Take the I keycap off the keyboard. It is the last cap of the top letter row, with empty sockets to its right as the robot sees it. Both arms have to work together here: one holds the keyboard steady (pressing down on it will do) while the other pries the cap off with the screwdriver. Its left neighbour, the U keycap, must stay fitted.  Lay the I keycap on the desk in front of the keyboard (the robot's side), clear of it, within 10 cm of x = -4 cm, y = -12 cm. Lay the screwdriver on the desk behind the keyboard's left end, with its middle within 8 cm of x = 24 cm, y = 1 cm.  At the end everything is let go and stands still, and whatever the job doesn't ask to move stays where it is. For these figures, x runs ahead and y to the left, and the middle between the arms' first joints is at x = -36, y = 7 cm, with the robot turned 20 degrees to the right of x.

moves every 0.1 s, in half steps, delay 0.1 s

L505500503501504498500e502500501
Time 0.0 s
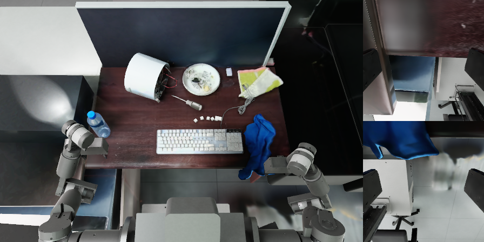C566 R604787311499600497600501501087e634758277 L398785330499600496600501504086e383755289

L524506511500512496500e503498503
L546510524502524490500e507494510
L571512533505536485500e512494512
L591514538504544482500e514490517
L609514542506552478500e517486521
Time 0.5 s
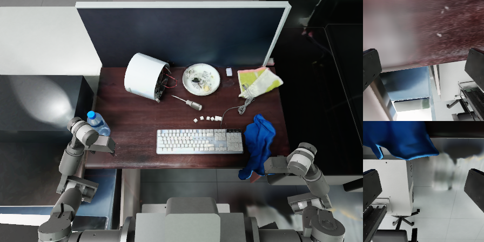C566 R604787311498600497600502501087e634758277 L411787338508600498597492478086e385753292

L624512542510558474500e518484524
L635508536513560473500e521482525
L642506531513560473500e523478526
L646504528513560471500e525476527
L644502523516558470500e525474527
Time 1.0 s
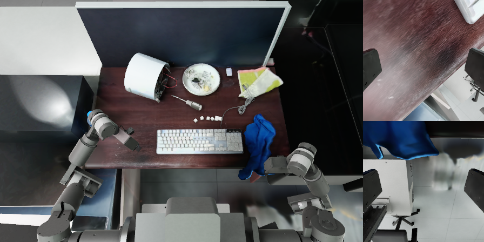C566 R604787311499600497600501501087e634758277 L447789348532595498564477427086e390747299

L640498516519552469500e524474524
L632496515520548472500e525474523
L621496514521544474500e527472522
L608494515522536477500e524474520
L594494515523530480500e521476516
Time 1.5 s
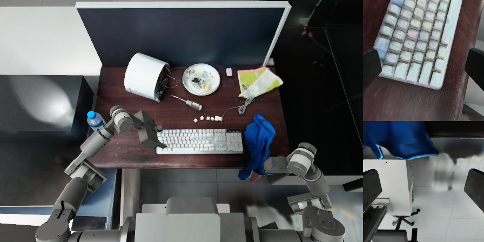C566 R604787311499600497600501501087e634758277 L478787353552585497524483404086e396740305

L581494516522526481500e520478514
L565496517518520484500e518480513
L549498514514514489500e515484509
L535500510510510493500e513490506
L522500504506506496500e507494503
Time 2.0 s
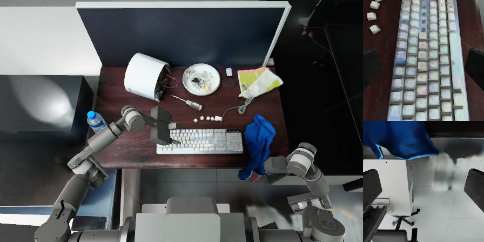C566 R604787311499600497600501501087e634758277 L495786358563578501502499400086e401735309

L510502498e502500501
L502504496
L502504496
L503504495
L503504495
L501504498
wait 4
R497500503500502500500e499500502
R485502513501508503500e496500505
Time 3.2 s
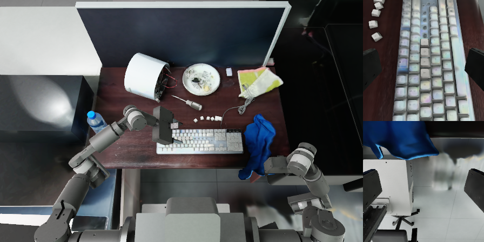C566 R604787311499600497600501501087e633758277 L497785359564577501500501400086e402734309

R470506526503516508500e490500508
R456506539503524512500e483500514
R443508551502530514500e476500520
R431508563503536517500e471498524
R421506571502542519500e468496527
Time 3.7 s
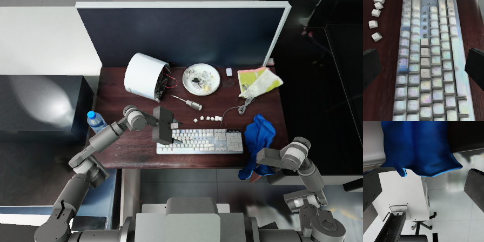C566 R593788320489599501597511480087e629758280 L497785359564577501500501400086e402734309

R415506579501546521500e462494529
R409504588502548523500e460492530
R405502595500552524500e457490531
R404500599500554524500e452488533
R405498599500556524500e450486532
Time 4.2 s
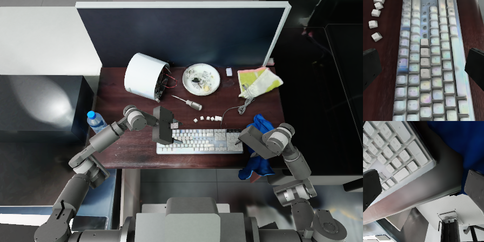C566 R569790343471595511574529439087e619756288 L497785359564577501500501400086e402734309

R407496600500556524500e448484531
R408494603500556524500e446480530
R412492600500554524500e446478530
R416490596500550524500e446476526
R420488591500548524500e447474524
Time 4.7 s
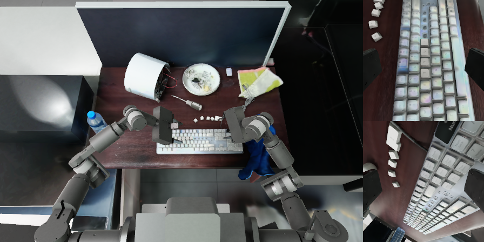C566 R546789370461588528525540412087e606751296 L497785359564577501500501400086e402734309

R426484585501546522500e449474520
R433484579501542522500e452474518
R439482571503538521500e456476515
R447482562503534521500e460478510
R452482555502528519500e461480508
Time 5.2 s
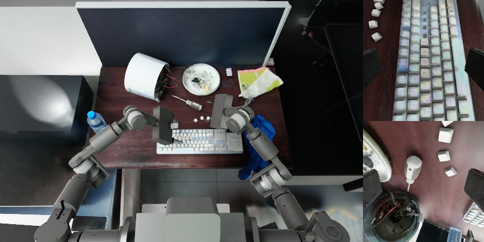C566 R528785391458579545478540411087e593745300 L497785359564577501500501400086e402734309

R458482547503524517500e465480508
R465482537504520515500e473484505
R474486528502514510500e479486503
R480488519501510507500e483488503
R488492512502506505500e491496500
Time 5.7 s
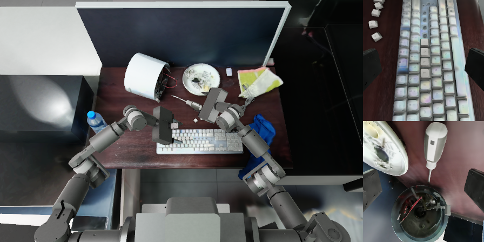C566 R519781402458572555457537418087e586740302 L497785359564577501500501400086e402734309

R496498505e498500499
hold
hold
hold
hold
R500512500500500500479 L500500500500500500483
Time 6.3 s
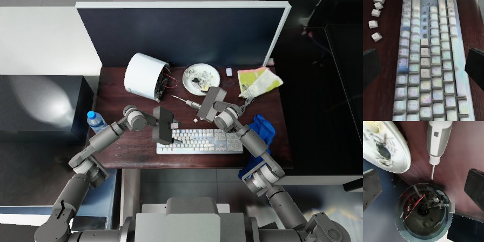C566 R518780403458571556455537419087e584740302 L497785359564577501500501400086e402734309

R499524502503500499479 L500500500498500499483
R497530503503500499492 L500500500500500500494
R497528503501498498500
R497528501501498498500 Le508516493
R497528501503500499500 Le510518493
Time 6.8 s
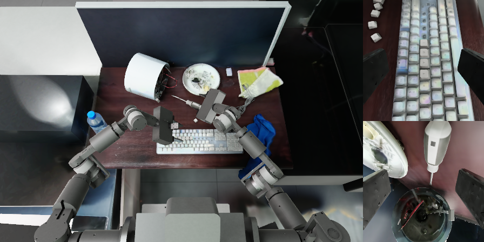C566 R518787404458570557455539420067e584741301 L497786359564577501501501400071e402734309

R497524501e508500502
R496522505501498498483e504490506 L500498500500500500482
R498526508501498498483 L500498500500500500482
R494526508500500500493 L498500499500500500493
R492524507
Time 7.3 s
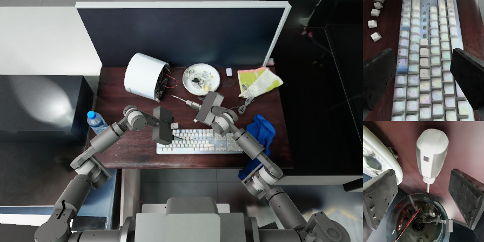C566 R517794405459570558456540420052e582741301 L497786359564577501501501400055e403736308

R490524507500500500493 L500500500500500500482
R492524507500500500493 L499500502500500500482
R493516506 L500500500500500500493
R494510504502500501492
R496512505502500501492
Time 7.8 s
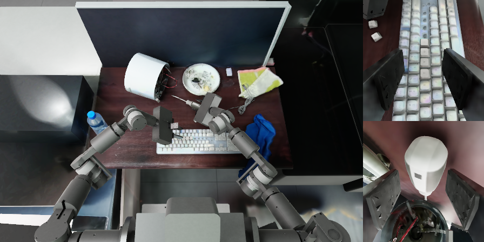C566 R516799406459570558456540420044e577738301 L497786359564577501500501400037e403736308

R497510503500500500493 Le506510496
R497506501500500500495 Le506510496
R497504501500500500463
R500502500500500500464e497488503
R500500500500500500469
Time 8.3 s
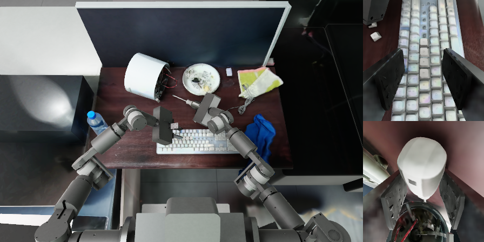C566 R515801407458570558456541420033e574736301 L497786359564577501501501400037e404737308

R502502501500500500469
R500500500500500500469
R500496500
R500494500
R499488497
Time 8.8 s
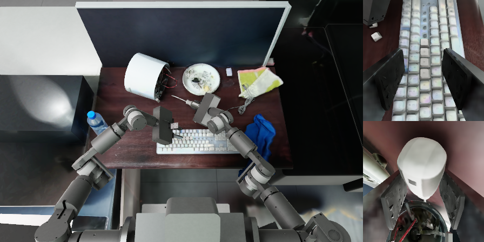C566 R514800407458570558456541420033e574736301 L497786359564577501501501400037e404737308

R501484494
R504484495
R504486495
R500486496
R502490496
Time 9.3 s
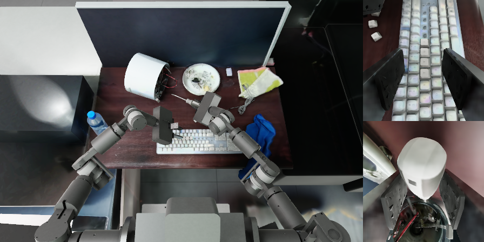C566 R515796406458570558456541420033e580738302 L497786359564577501501501400037e404737308

R502490496e518492508
R500492496e518492508
R502492496
R502494496
R500494496
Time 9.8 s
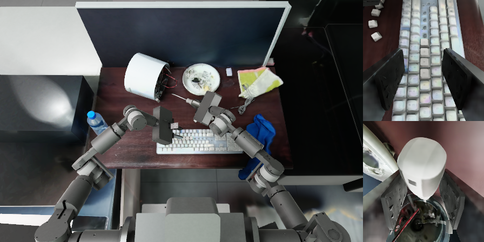C566 R515793405458570558456541420033e583737303 L497786359564577501501501400037e404737308

R499496497
R499496497
R500498496
R499498497
R499498497
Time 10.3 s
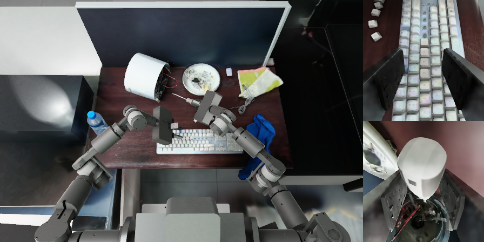C566 R515792405459570559456541420033e585737303 L497786359564577501501501400037e404737308

R499498497
R499498497
R499498497
R499498497
R499498497
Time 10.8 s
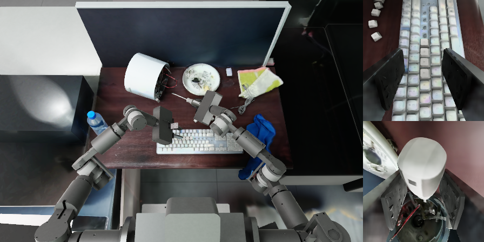C566 R515791404459570558456541420033e585737303 L497786359564577501501501400037e404737308

R500498496
R500498496
R499498497
hold
hold
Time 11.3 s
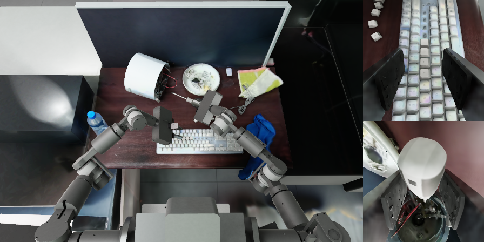C566 R515789404459570559456541420033e586737303 L497786359564577501501501400037e404737308

hold
hold
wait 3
R503500495498498499490e504500500
R508502484496496498490e515504500
R516506470493492497490e529510498
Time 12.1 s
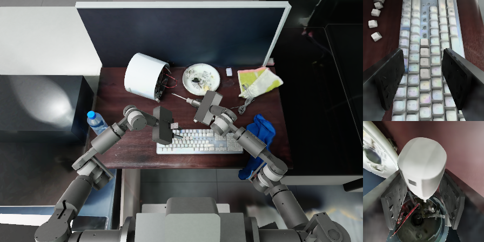C566 R515789403458570557457540419033e588738303 L497786359564577501501501400037e404737308

R527508455492486494490e541516497
R533502443491482491490e554520494
R545498432491480491490e561522491
R554492426493476490490e568524485
R566488420495474487490e570522482
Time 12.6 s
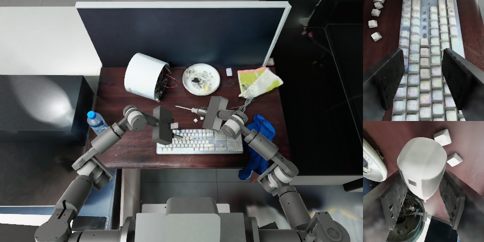C566 R525789386455578544476537410033e602742301 L497786359564577501501501400037e404737308

R571482418496474485490e569520479
R575480418499474484490e568516477
R576480423502476486490e565514475
R572480430502478486490e558512474
R563484441502482486490e546508477
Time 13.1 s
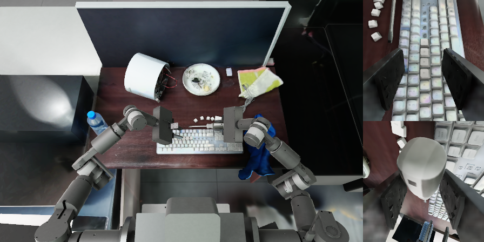C566 R542784367457584534501538407033e617746296 L497786359564577501501501400037e404737308

R547488456503486488490e533506482
R530494474503492495490e521504488
R511498490e510502493
R503500497
hold
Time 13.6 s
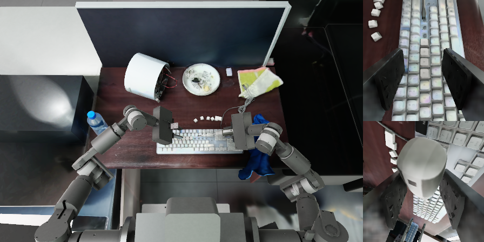C566 R550782359459586532511539409033e624748293 L497786359564577501501501400037e404737308

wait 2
R496506500 L511506501
R492512498 L520514500
R490514498 L524514500
R496508500 L513508500
R496508500 L514508498
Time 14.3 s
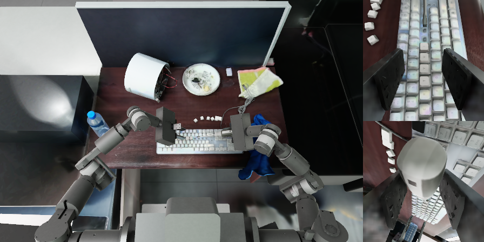C566 R549784359459586532512539409033e623749292 L500788359564577501500501400037e407738308

R494510499 L518512499
R492512498 L521512499
R494510499e486510496 L516508499
R496508500e488510497 L515508500
R496506500 L515510500
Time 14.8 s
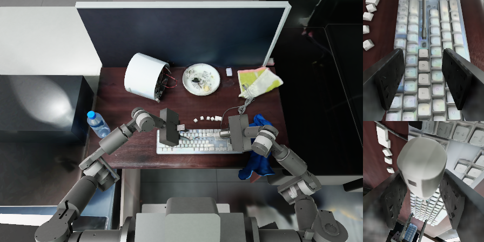C566 R548786359459586532512539409033e622750292 L505790358564577501501501400037e410738308

R498504499 L513508500
R498504499 L512506499
R497506501 L512506499
R497506501 L511506501
L506504501
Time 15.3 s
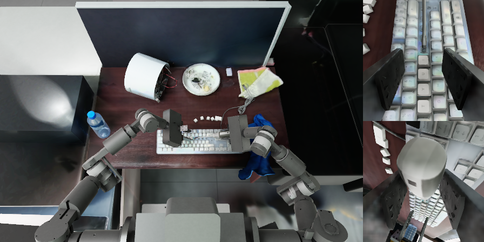C566 R547787359459586532511539409033e621751291 L508792358564577501500501400037e413738307

L504504500
R500502500 L504506500
R498504499 L507506499
R498504499 L507504499
L504504500
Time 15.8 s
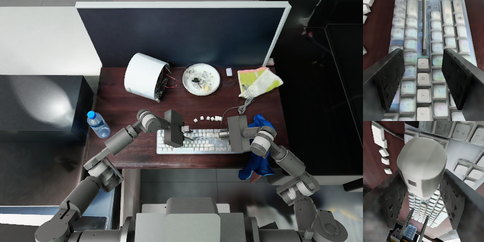C566 R547788359459586532511539409033e621751291 L509794358564577501501501400037e415738307

R500502500 L504504500498500499500
R499502502 L504504500
R499502502 L504502500
R498502499 L504502500
hold
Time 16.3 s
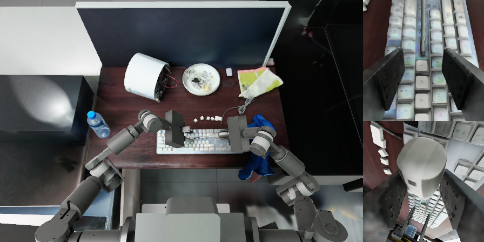C566 R547789359459586532511539409033e621751291 L510795358564577500500500400037e416738307

R500502500 L502502501
R500504500 L500504500
R498504499 L500506500
R497504501 L500506500
L500504500
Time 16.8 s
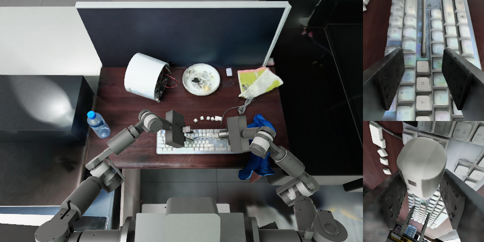C566 R547789359459586532511539409033e621752291 L510796358564577500500500400037e417738307

R500504500 L500504500
R500504500 L500504500
L500504500
hold
hold
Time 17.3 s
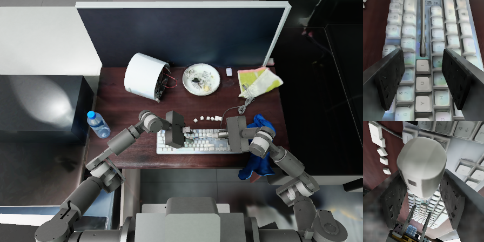C566 R546789359459585532511539409033e621752291 L510797358564577500500500400037e417738307

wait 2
R498502499 L503502499
R496502498 L500502500
R495502497 L500504500
R496502500 L500504500
hold
R496500500
